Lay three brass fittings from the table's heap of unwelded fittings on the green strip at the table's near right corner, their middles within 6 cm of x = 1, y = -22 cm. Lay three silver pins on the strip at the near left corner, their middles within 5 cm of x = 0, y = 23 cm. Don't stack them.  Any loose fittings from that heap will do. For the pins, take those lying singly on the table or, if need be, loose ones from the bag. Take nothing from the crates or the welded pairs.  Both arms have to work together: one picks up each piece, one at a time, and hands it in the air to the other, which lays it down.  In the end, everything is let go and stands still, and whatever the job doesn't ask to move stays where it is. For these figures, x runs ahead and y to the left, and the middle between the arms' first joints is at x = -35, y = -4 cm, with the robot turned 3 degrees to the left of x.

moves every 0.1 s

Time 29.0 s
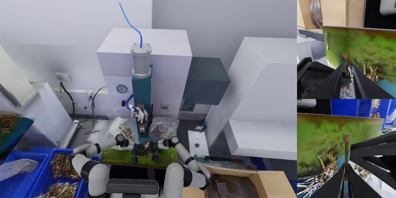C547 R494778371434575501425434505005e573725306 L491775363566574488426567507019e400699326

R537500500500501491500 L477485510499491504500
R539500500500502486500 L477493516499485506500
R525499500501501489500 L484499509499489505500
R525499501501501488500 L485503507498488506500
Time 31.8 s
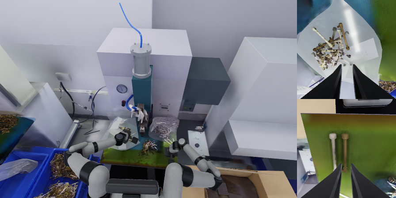C547 R540797366500600500400500508016e581712303 L450777399494595531463527411019e398691325

R500481502 L486511511499496501500
R500490501 L494511501498498501500
R499492500 L498511501
R500492500 L498510504
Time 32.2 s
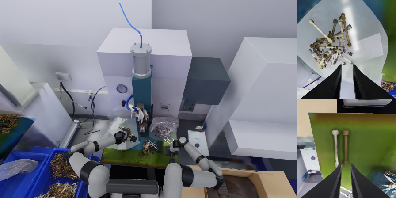C547 R540791367500600500400500508016e583708303 L446780403492595530466526410019e399693327

R500490501 L495511504
R500492501 L497509502
R499496501 L500508501
L501507501
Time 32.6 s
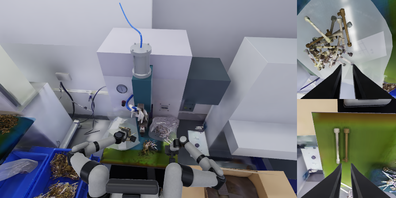C547 R541789367500600500400500508016e583706303 L444783404491595529466525409019e400695327

L501508501
L500507501
L500507501
L500507501
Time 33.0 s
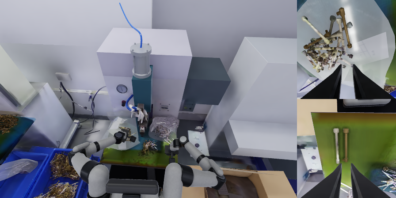C547 R541789367500600500400500509016e583707303 L444785405491595529466525409019e400696327

L501505500
L502503499
L501502500
hold
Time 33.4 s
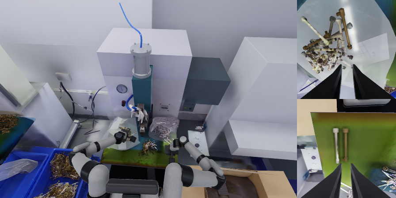C547 R540789367500600500400500509016e583706303 L444786405492595529466525409019e401697328

hold
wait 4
L510503498501497498500
L520505497503494496500
L530508494503494495500
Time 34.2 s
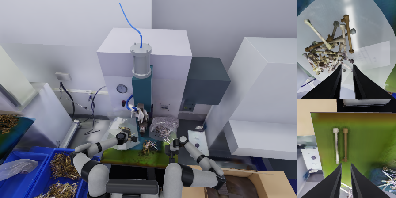C547 R540789367500600500400500509016e583706303 L448788405492594532471529409019e402700328

L533509493503494495500
L531509493503493495500
L531510493503493495500
L527512495503494495500
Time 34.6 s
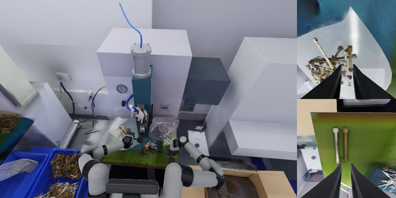C547 R540789367500600500400500509016e583706303 L459791403495593537482535408019e407708330

L524514497502495496500
L512517501500497498500
L503518505
L499513506
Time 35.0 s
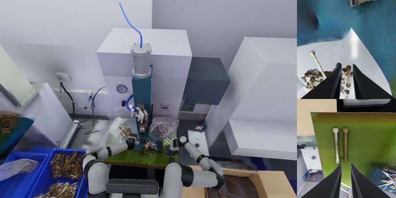C547 R540789367500600500400500509016e583706303 L464797404496593537487537408019e412714330

L499509503
L502505500500500500489
L500501500500500500489
L500500500500500500494
